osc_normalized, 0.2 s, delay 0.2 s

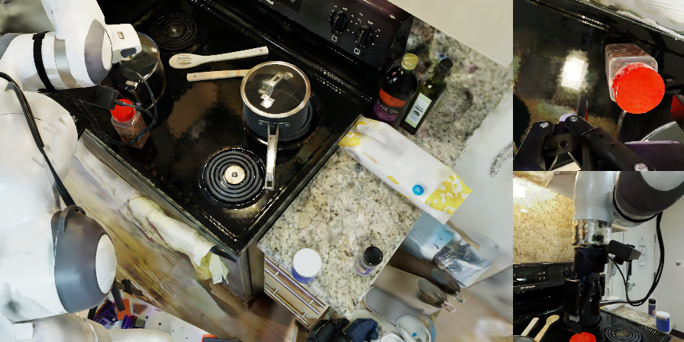R 497 274 164, 4 1 -100, -7 100 0, 80. Camera 77 -267 1003, 40 19 -89, 40 -92 -1

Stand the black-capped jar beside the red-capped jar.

[-0.032, -0.157, 0.005, -0.002, -0.019, 0.025, -0.72]
